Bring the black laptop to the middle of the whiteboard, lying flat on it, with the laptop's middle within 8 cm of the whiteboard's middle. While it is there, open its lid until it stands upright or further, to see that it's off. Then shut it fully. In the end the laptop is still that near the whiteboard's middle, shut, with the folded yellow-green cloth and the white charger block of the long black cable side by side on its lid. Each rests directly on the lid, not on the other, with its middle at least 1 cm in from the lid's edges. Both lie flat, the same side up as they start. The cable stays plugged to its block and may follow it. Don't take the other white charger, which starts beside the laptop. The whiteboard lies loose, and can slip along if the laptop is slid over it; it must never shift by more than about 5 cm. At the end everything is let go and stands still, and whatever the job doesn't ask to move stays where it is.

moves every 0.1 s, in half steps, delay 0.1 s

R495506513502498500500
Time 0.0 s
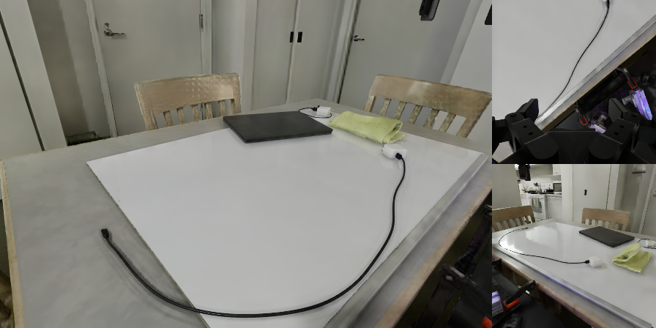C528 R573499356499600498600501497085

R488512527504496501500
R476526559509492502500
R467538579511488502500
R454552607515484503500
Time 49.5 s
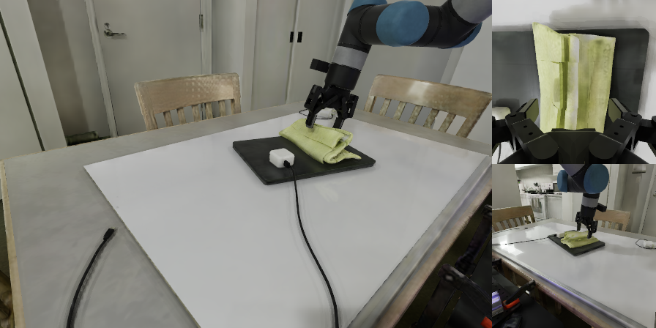C528 R551562418480598491590522538084

hold
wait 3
R500484500
R500468500
R490448519503502495485
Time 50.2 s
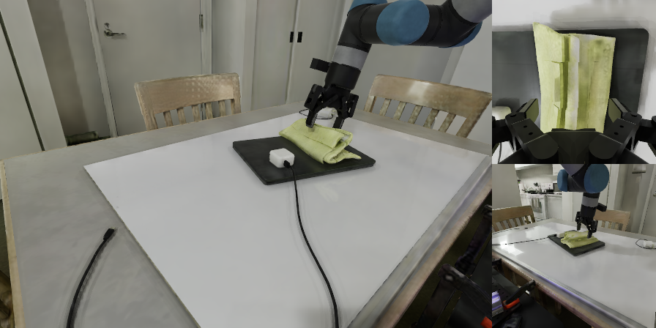C528 R551561418480598491590522538084

R482438537505502493485
R466452569507502484460
R458472585508502480470
R452490597509504477460
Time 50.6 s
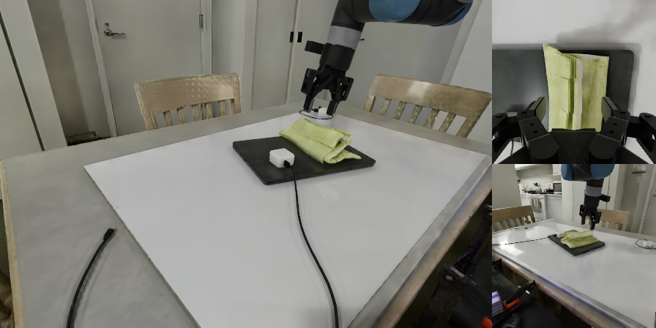C528 R548552426486599494591515538060

R453490593509504477460
R464514569506504482461
R472536547505502487474
R487558517503502495488
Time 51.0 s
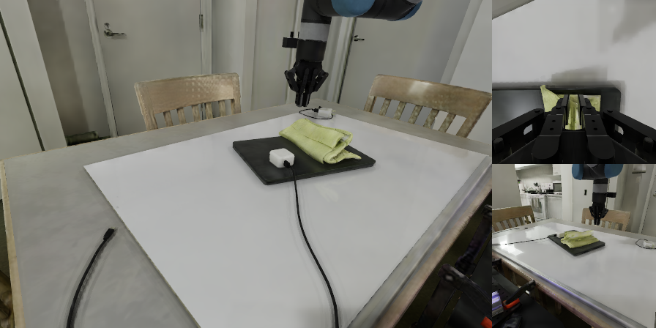C528 R540552442498600499593502536006

R493562506
R501568494
R501568496
R505552485
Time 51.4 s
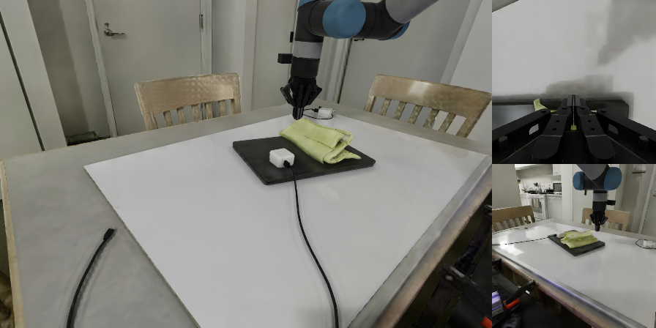C528 R539563444500600501593500536001

R507536476
R511516467
R513506464
R514498462
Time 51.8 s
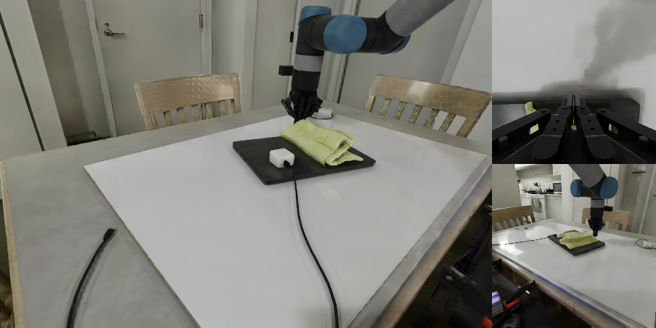C528 R541569440500600500593500536001

R514498462
R514496464
R514496464
R510488479
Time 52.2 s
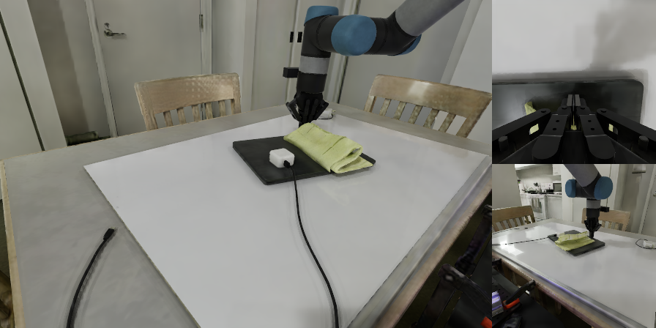C528 R543569433500600500593500536001

R503480493
R499458504500500500520
R499442504500500500520
R500418498500500500540
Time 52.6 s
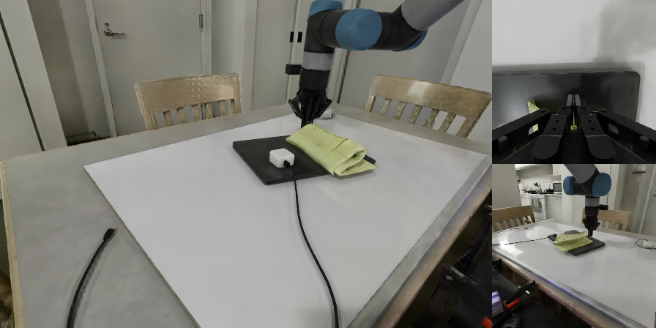C528 R544565431500600499593500536008

R502408491502500500540
R515418458502500500540
R527438428502500500538
R536458406500500500534
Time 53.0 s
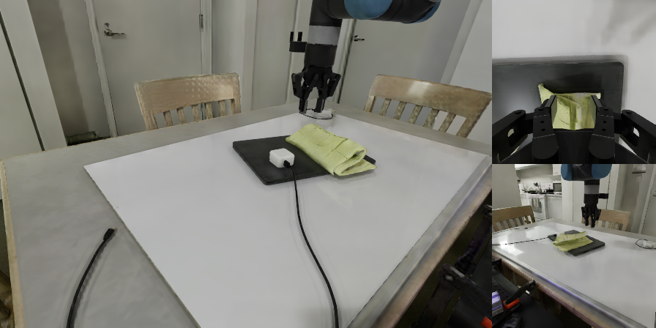C528 R546551427500600500593500536047

R536466404500500500522
R536472404500500500517
R534472406502500500507
R527478430502500500509
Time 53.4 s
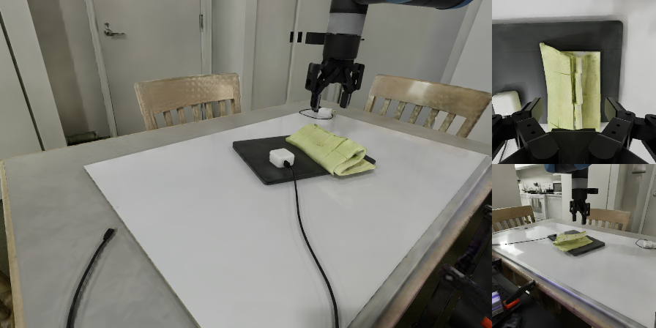C528 R552545409500600499593500536079

R519484449
R509492475
R506496488
hold
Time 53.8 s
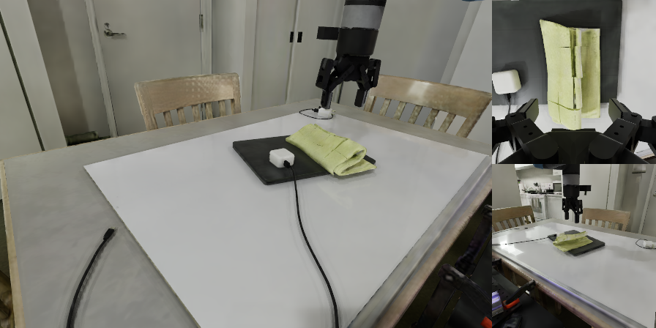C528 R555542401500600500593500536085

hold
hold
hold
hold
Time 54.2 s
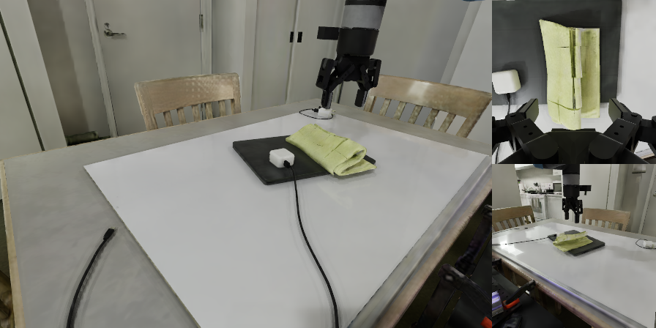C528 R556542401500600500593500536085

hold
hold
hold
hold
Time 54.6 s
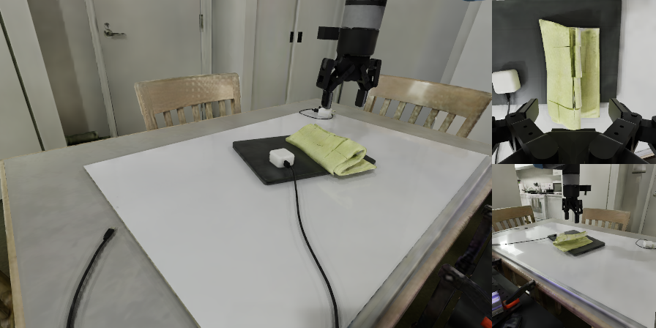C528 R556542401500600500593500536085

hold
hold
hold
hold
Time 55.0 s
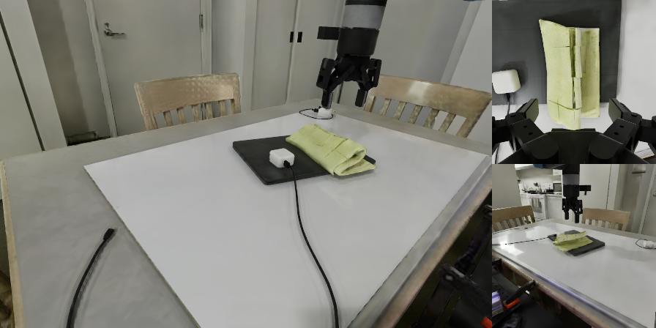C528 R556542401500600500593500536085

done
